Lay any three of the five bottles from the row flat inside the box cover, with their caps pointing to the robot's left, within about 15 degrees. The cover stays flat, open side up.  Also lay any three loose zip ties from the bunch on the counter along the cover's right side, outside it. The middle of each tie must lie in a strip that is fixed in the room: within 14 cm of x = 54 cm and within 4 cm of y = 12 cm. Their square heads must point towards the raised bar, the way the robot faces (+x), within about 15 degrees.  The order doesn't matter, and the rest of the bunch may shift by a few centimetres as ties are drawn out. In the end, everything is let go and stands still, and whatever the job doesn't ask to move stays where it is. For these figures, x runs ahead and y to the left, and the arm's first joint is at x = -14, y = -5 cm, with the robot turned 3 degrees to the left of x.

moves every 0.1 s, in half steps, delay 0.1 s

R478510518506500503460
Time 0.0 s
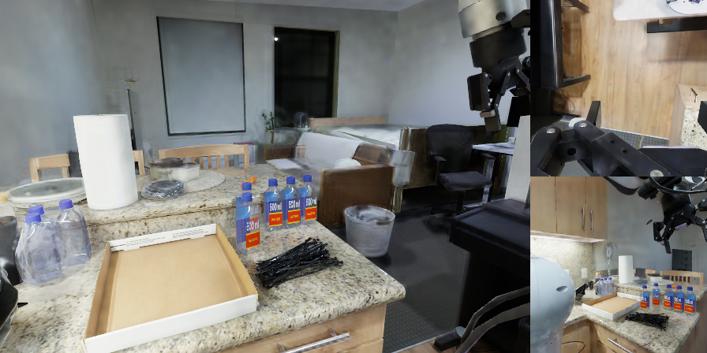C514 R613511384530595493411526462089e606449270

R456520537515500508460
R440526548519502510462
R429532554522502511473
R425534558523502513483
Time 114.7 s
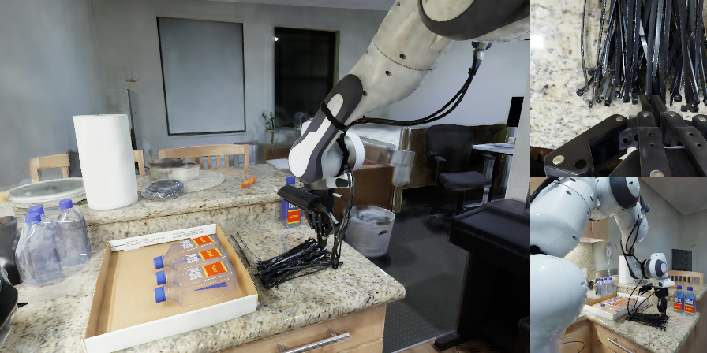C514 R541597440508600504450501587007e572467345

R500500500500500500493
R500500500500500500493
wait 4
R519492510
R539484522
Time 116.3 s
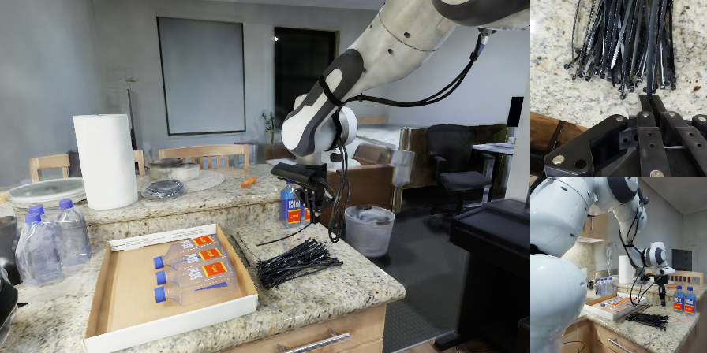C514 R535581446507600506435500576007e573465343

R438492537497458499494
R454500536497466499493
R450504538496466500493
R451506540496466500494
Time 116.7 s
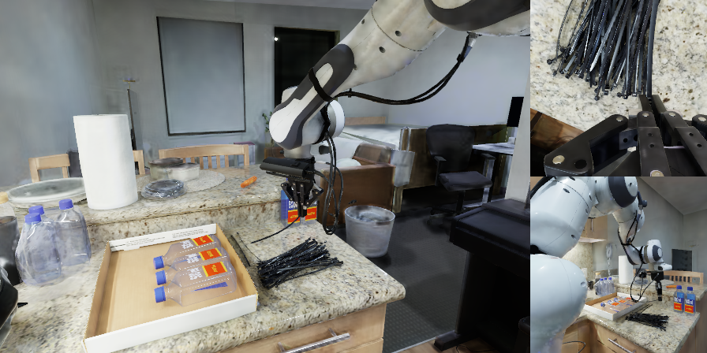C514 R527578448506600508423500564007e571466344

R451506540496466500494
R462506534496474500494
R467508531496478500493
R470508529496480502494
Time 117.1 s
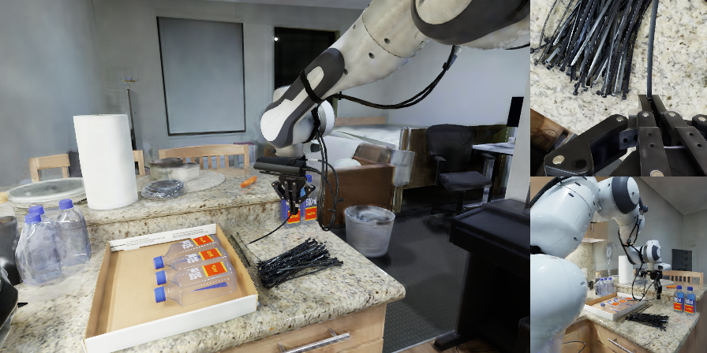C514 R521577451506600508415501553007e569470347

R472506528496480502494
R473506526496480502494
R475506525496482502494
R476506524496482502494
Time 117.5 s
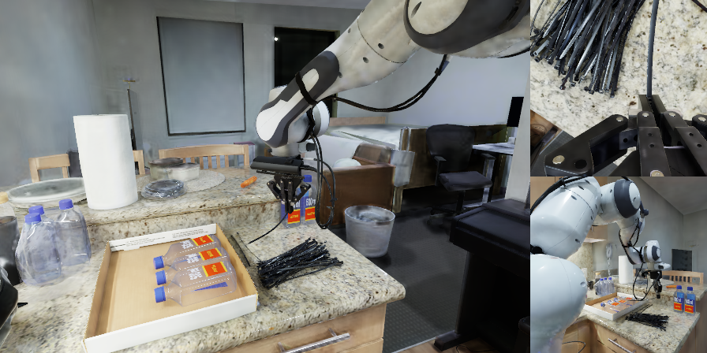C514 R518577454505600508412501547007e568472348

R476506524496484502494
R482506521496486502494
R484506517496490502494
R490508515496492502494
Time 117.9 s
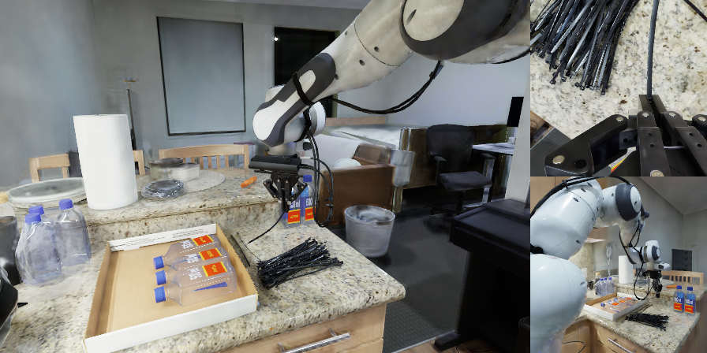C514 R516577455505600509409500542007e567473349

R493508513496494502494
R492508511496494500494
R494508510496494500494
R494506510
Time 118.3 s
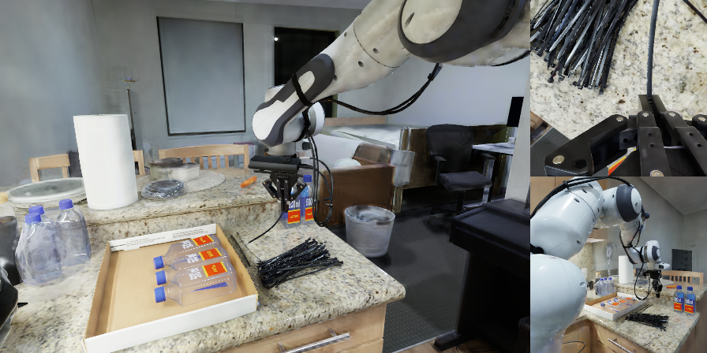C514 R515577456505600508409501541007e567474350

R496506509
R497504506
hold
hold
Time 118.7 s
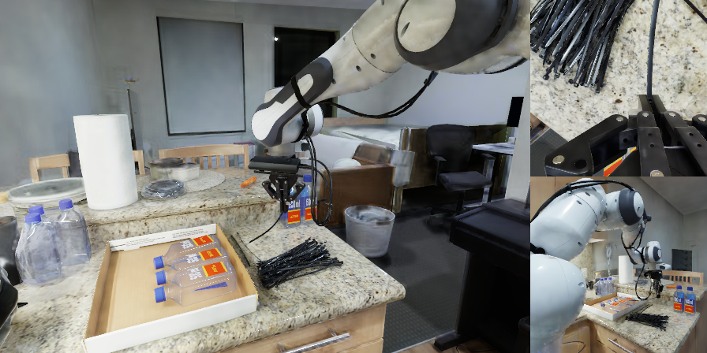C514 R515578457504600507408501539007e567476352

R498496496
R500496496
R503498496
R503498496
R503498496
R503498496
R503498496
R503498496
R503498496
R503498496
R503498496
R503498496
R503498496
R503498496
R503500496
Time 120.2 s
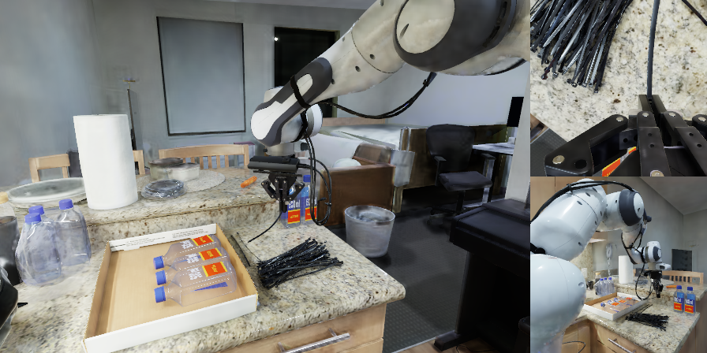C514 R514578457504600507408501539007e567476352

hold
hold
hold
hold
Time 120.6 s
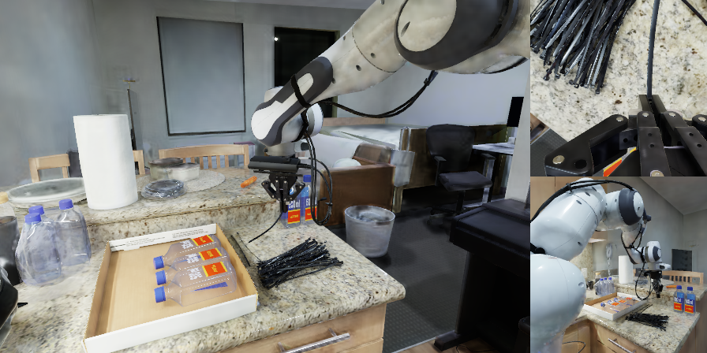C514 R515578457504600507408501539007e567476352

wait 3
R482500512507488501494
R466498521512476501494
R447498533517462502494
R434498542520454503494
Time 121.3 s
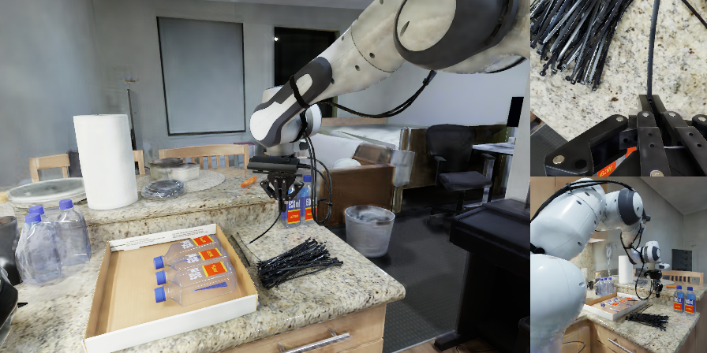C514 R513577457504599510406501534006e566476351

R428502548522450504494
R424506554522448504494
R422508558522446504494
R421510560522446504494
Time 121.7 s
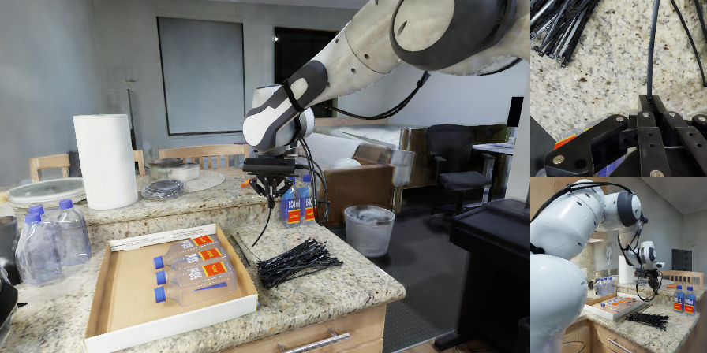C514 R504575461501598520401498511006e565477351

R418508564522446504494
R417508565522446504494
R417506565521446505494
R418506567521446505494
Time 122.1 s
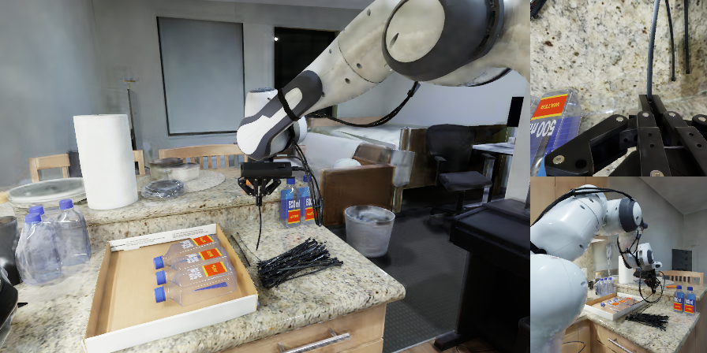C514 R494575467494595529401499484006e563481353

R420526570521448505494
R423546573522450507494
R443574567516466505494
R459594558510480506494
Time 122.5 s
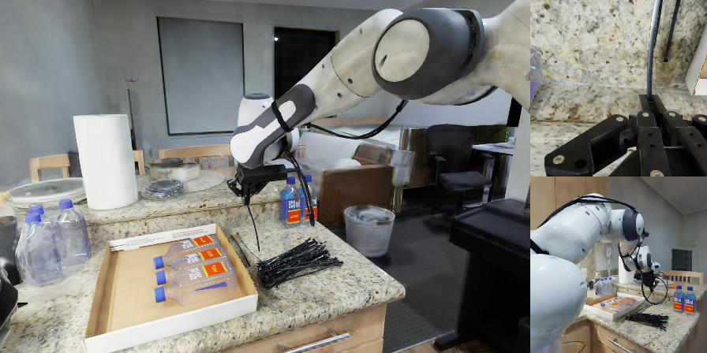C514 R484578472486593535408501460006e561487357

R471600552507490505494
R476580544506494506494
R479566541506494506494
R480556538506496506494
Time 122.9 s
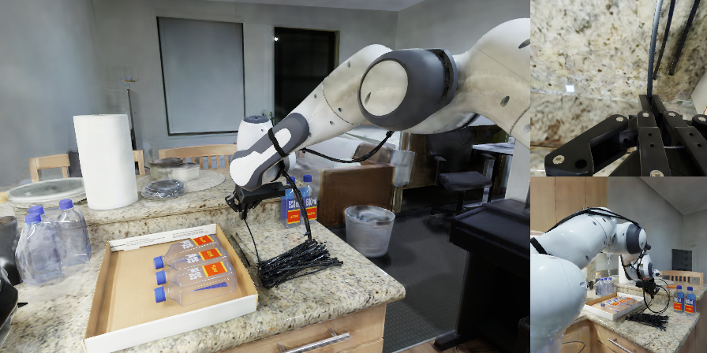C514 R482591475485592536410502456006e559497361

R480550535506496506494
R481546533506496506494
R483542532506496506494
R484536529506498506494
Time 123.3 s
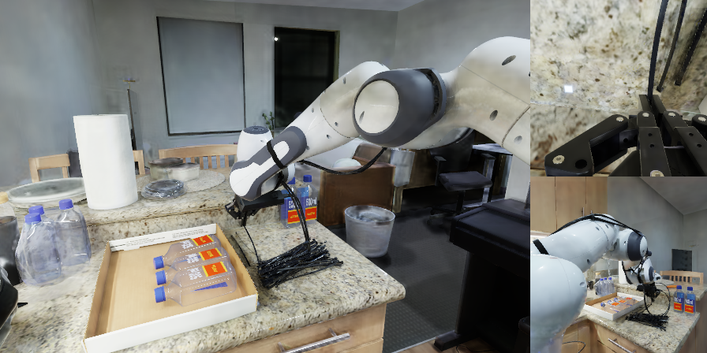C514 R481597477484592536411502455006e558503363

R486532528506498506494
R487528527506498506494
R486528525506498506494
R486528525505498504494
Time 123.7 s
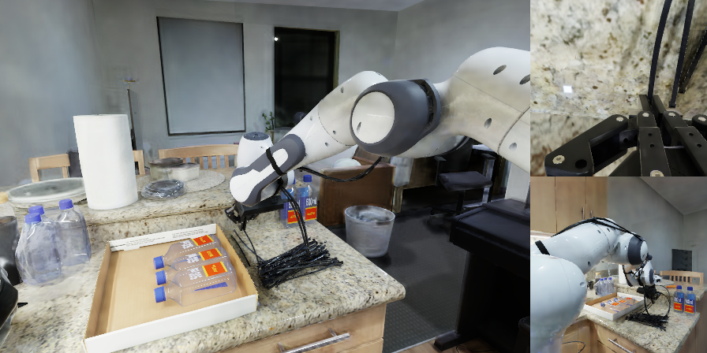C514 R481601477484592536411501455006e557506363

R488524524505498504494
R488518524505498504494
R490514524505498504494
R491510521505498504494
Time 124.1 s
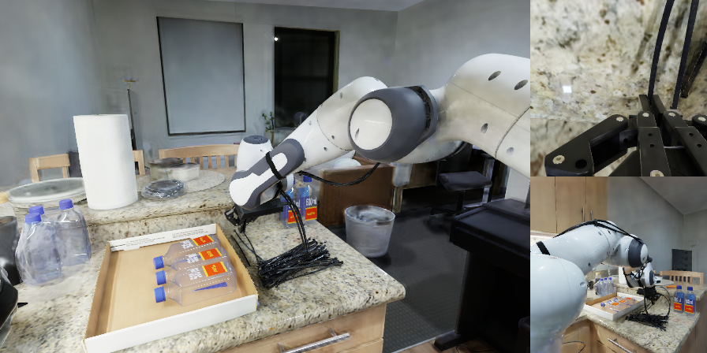C514 R480603478483592536411501455006e557509364

R491510521505498504494
R491510521505498504494
R492508518505498504494
R492504515
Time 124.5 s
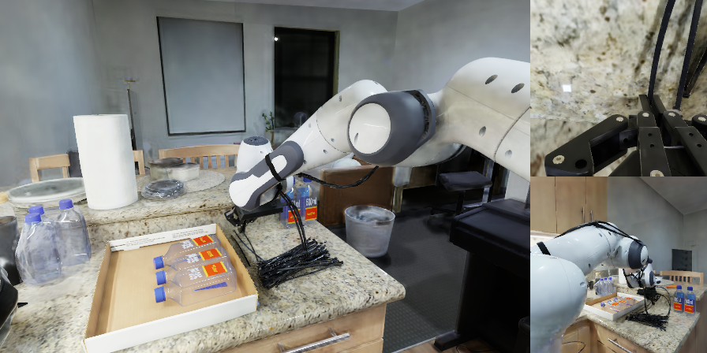C514 R480604479483592536411501455006e557510364

R495500512
R497496506
R499494503
R502496499
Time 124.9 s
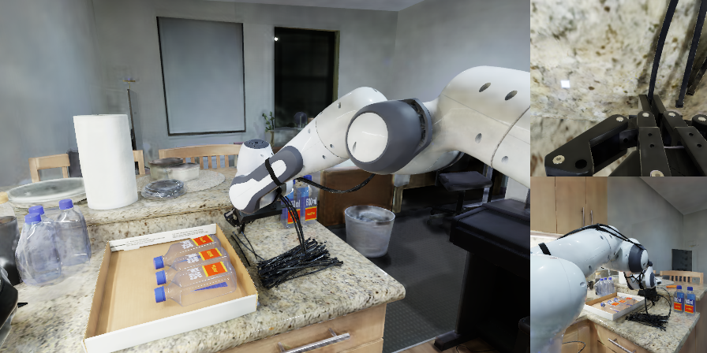C514 R479605481481591538411501455006e557513365

R503496496
R503498496
R503498496
R503498496
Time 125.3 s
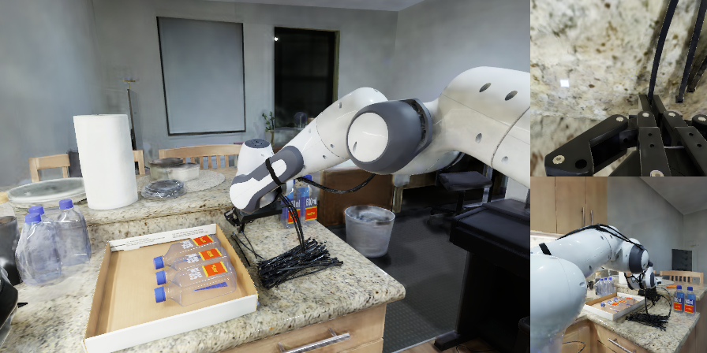C514 R479604481481590538411500455006e557513365

R503498496
R503498496
R503498496
R503498496
R503498496
R503498496
R503498496
R503498496
R503500496
R503500496
hold
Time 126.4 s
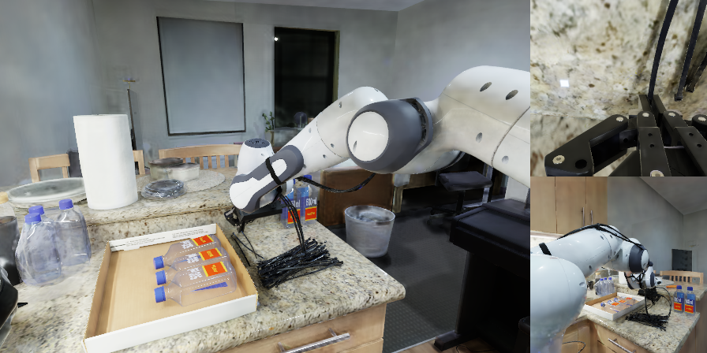C514 R479604481481591538411500455006e557513365

hold
hold
hold
hold
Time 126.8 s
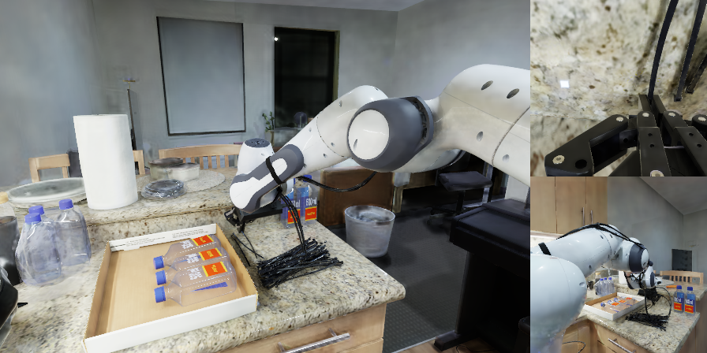C514 R479604481481591538411500454006e557512365

hold
R500500500500500500514
R500500500500500500510
R500500500500500500509
hold
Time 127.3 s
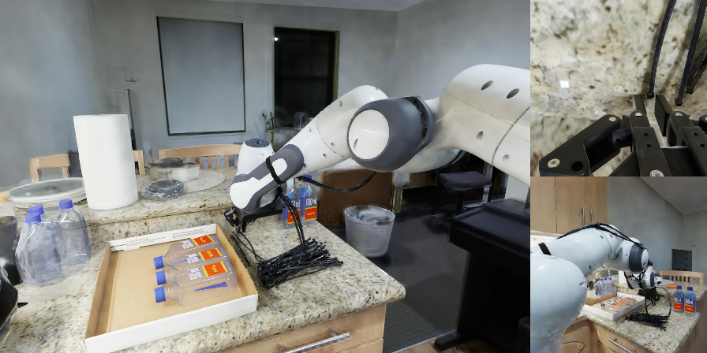C514 R479604481481591538411500454017e557512365

hold
hold
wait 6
R506472486
R513444473
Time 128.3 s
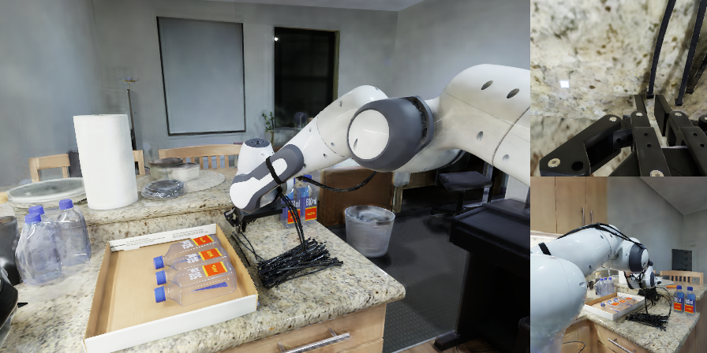C514 R479604480481591538411500454015e557511364

R522406452496500497500
R531378436491502496500
R537362421483504493540
R540360409474508489540
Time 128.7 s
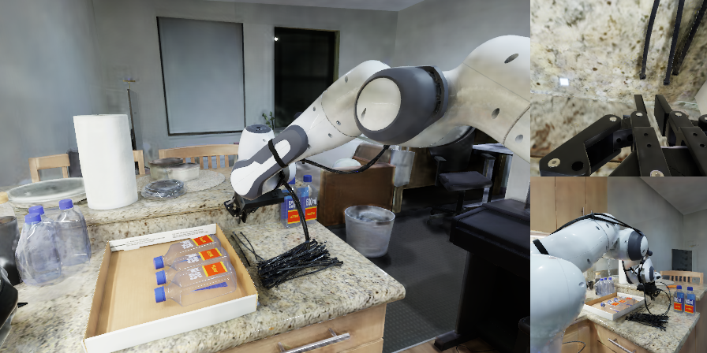C514 R480592477481591537412501453017e559500362

R540362401467510486540
R536366402462512484540
R531370404460512485540
R524374410458512486540
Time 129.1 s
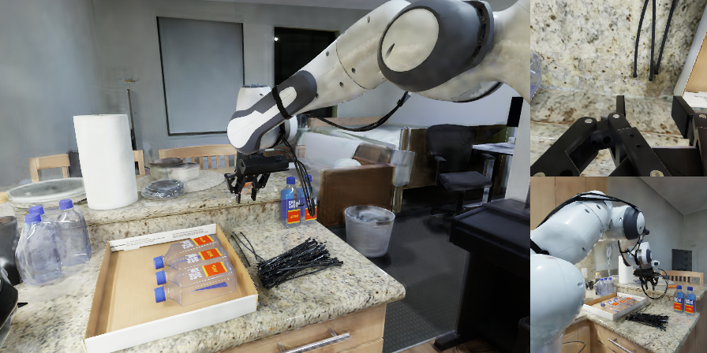C514 R486570465490597524410502456052e563483355

R518372420458512486531
R513372427459512488522
R501412454471510493512
R487454480484506500500
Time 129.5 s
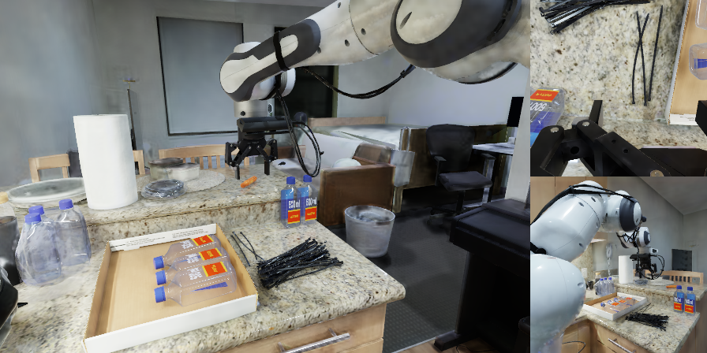C514 R492550451501600505408503460087e564478351

R480492497492504502500
R480512504495504503500
R480514504495504503500
R480510506496504505500
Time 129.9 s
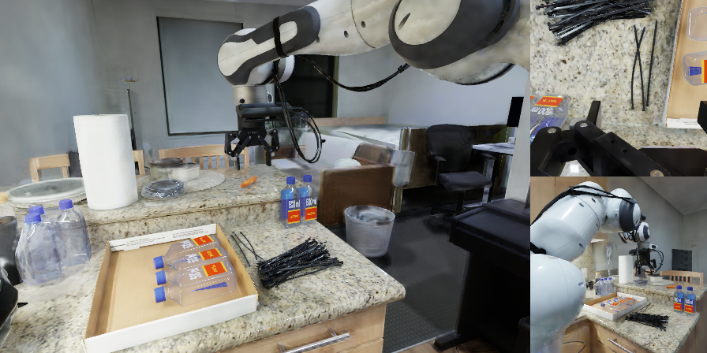C514 R492546449502600502408503461089e563479352

R480502509497504504500
R484490513
R489480513
R495478512
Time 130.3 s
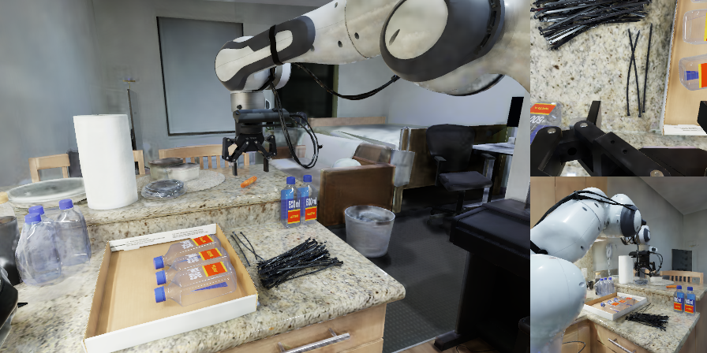C514 R490549449502600499408501462089e562482353

R499484507
R502492504
hold
R504504498
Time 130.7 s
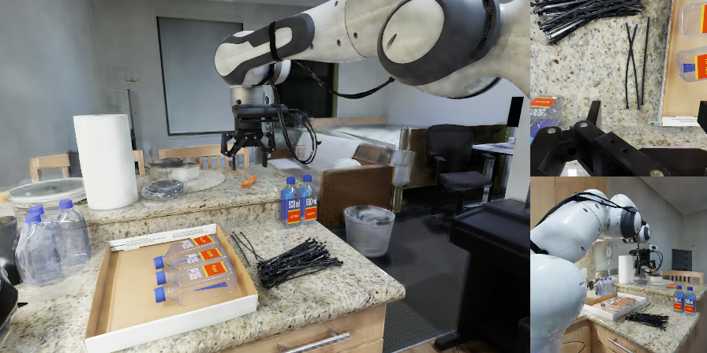C514 R490546450501600500407500462089e561483354

R504504498
R504504498
hold
hold
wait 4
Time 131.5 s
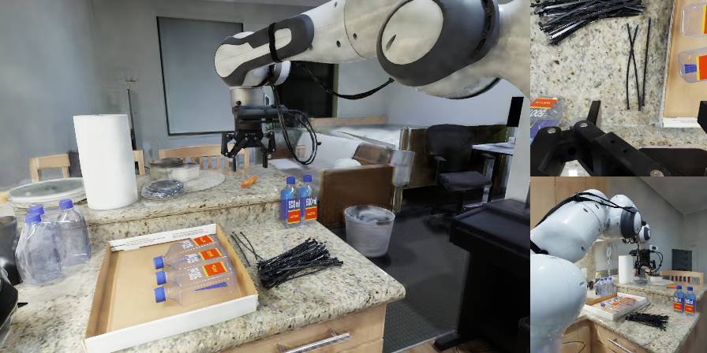C514 R490547450501600500407501463089e561483354

hold
hold
R500496500
R500496500
R500496500
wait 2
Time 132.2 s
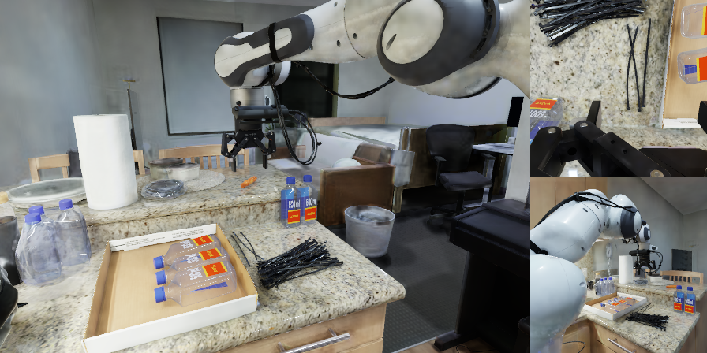C514 R490547450501600499407501462089e561483354

hold
hold
hold
hold
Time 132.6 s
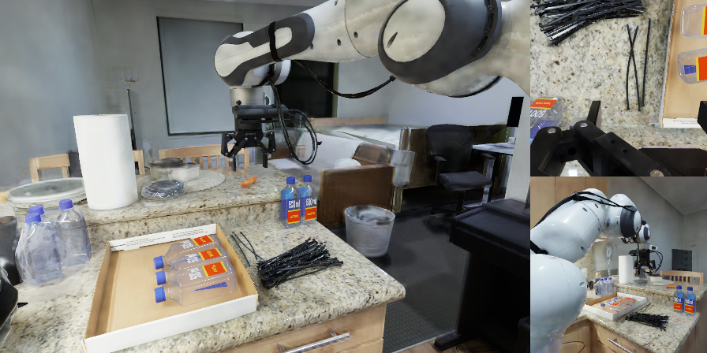C514 R490547450501600500407501462089e561482353

hold
hold
hold
hold
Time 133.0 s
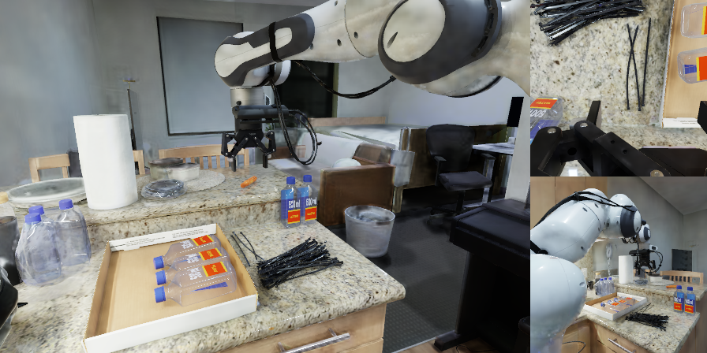C514 R490547450501600500407501462089e561482353

done
